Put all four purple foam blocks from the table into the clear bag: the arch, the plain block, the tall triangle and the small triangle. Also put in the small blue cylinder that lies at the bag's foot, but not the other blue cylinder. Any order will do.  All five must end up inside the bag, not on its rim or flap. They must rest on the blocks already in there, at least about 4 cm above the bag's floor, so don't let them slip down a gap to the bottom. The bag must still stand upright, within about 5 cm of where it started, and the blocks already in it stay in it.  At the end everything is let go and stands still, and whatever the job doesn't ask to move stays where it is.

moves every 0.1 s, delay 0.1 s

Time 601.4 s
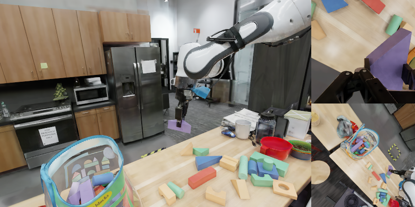C516 R521573407486599498459492409048e623476341

R464485481499506497490
R469489485499505497490
R467490485499505497490
R465491485499506497490
R460490482499506497490
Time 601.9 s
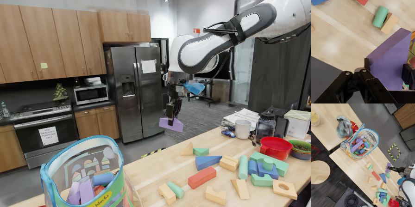C516 R511567399484599498457491410048e621476340

R466493486499506497490
R464493485498505496490
R463494485498506496490
R458492482498506497490
R464495486499506497490
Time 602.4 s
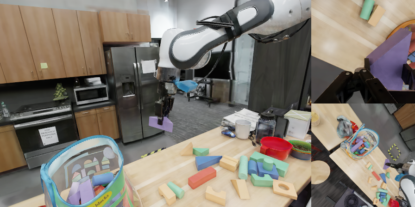C516 R499562391483598497454490412048e617477340

R462495484499505497490
R461496483498506497490
R457494481498506497490
R464497485499506497490
R461498484499506497490
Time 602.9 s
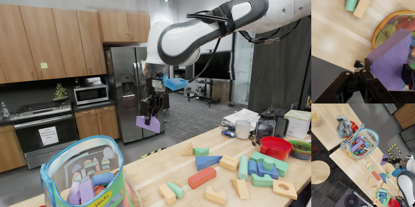C516 R488558383481598497452488413048e611479340

R460499483499506497490
R456498480499506497490
R463500485499505496490
R461502484499505496490
R459504484499506497490
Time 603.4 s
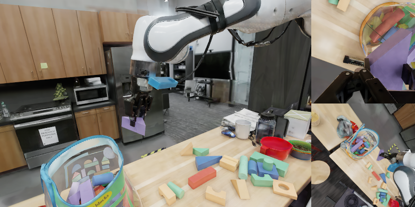C516 R476555374480598496450486414048e603482340

R454504481500506497490
R461505485500506497490
R460508484500506497490
R458510484500506496490
R454511482501506496490
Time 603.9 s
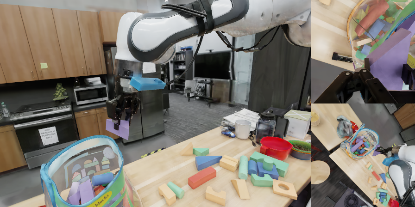C516 R464554366478597494448483416048e595486341

R461511486501505496490
R460516486501505497490
R459521486501506497490
R456524484501506497490
R463522488502506497490
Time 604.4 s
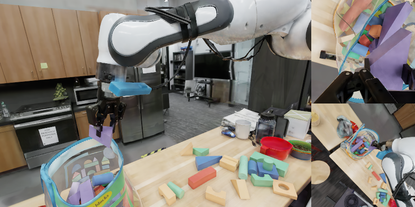C516 R452556358477597493446481418048e585493340

R465529489502505497490
R466536491502505496490
R465542490502505496490
R471537493503504497490
R475542495503504497490
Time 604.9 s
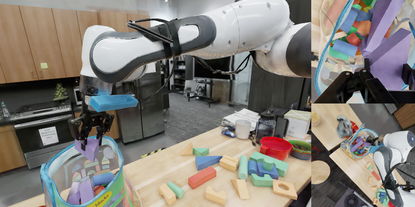C516 R442565353478597492444481419048e576501340

R478546498503504498490e475532503
R478549500503504498490
R481544500503504499490
R482542502502504499490
R484537503502503499490
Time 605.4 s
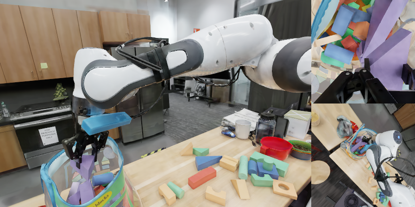C516 R438578351479598493444482419048e571508340

R486533503502503499490
R487530503503503499490
R488528503503503500490
R489525503503503500490
R490524502502503499490
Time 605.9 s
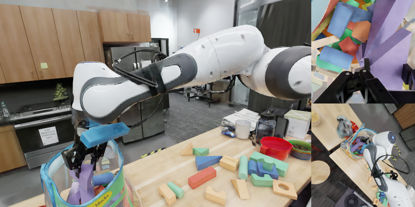C516 R435586351479597493444482419048e568512341

R491523502502503499490
R491522502502503499490
R490522502503503499490
R491520502503503499490
R491517502503503499490
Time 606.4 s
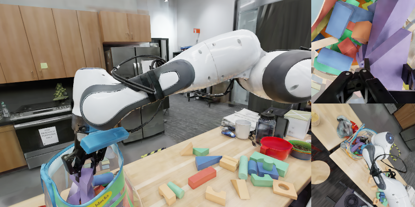C516 R435589351479598493444482419048e567513341

R492515501502503499490
R492513501502503500490
R493513501502503499490
R493513502502503499490
R494512501502503499490
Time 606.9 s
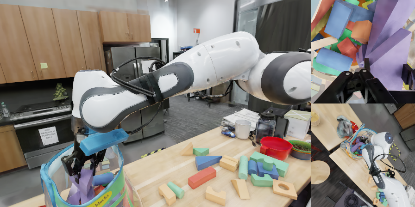C516 R434590351479598494443483420048e566515341

R495509501
R497504500
hold
R500497499
R502497500
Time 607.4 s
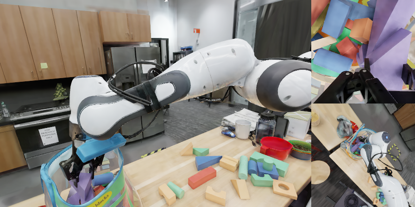C516 R432593351479598495441484421048e565517341

R503498500
R504500501
R504500501
R504500501
R504500501
R504500501
R504500500
R503500500
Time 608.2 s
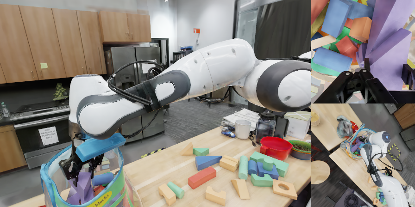C516 R432593351479598496441484421048e565517341

R503499499
R502499499
R502499499
R502499499
R502499500
R502499500
R502499500500500500520
R501499500500500500520
R501500500500500500520
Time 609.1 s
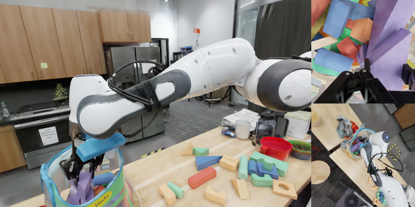C516 R433592351480598496441484421054e565517341

R500500500500500500514
R500501500500500500505
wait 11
R501486500
R504473501
R509452502
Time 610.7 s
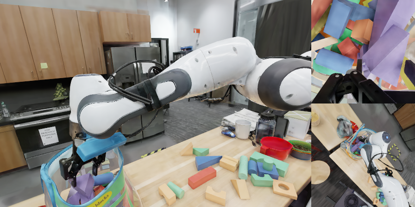C516 R433591351479598496441484421068e566515340

R514437502
R517427503
R518424503
R513447502
R508471502
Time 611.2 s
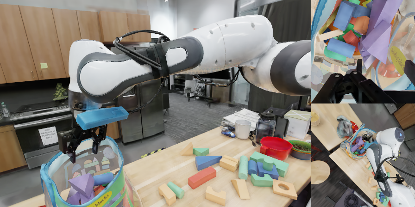C516 R438566352479598497441485420068e571508340

R502493501
R499504501
R498506501
R498505501
R497504501
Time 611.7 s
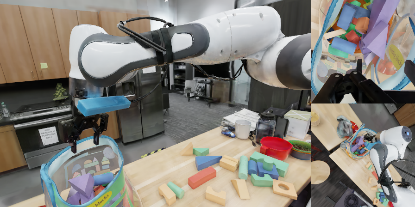C516 R440563352480598497441485420068e572506340

R497502501
R497499499
R497498498
R497498497
R498498498
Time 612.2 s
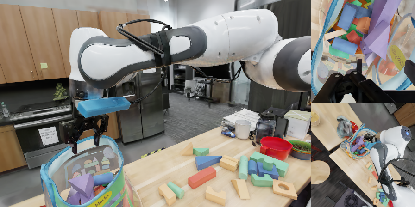C516 R439564353480598496441485421068e571507340

hold
hold
hold
hold
hold
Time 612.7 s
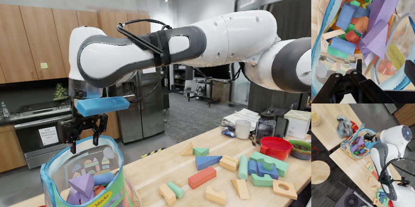C516 R439564353480598496441484421068e571508340

hold
hold
hold
hold
hold
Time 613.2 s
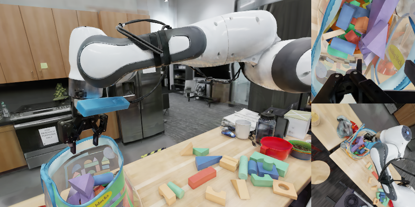C516 R439564353480598496441484421068e571508340

hold
hold
hold
hold
hold
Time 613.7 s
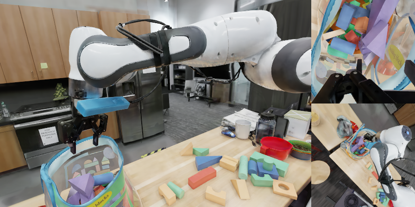C516 R439564353480598496441484421068e571508340

done
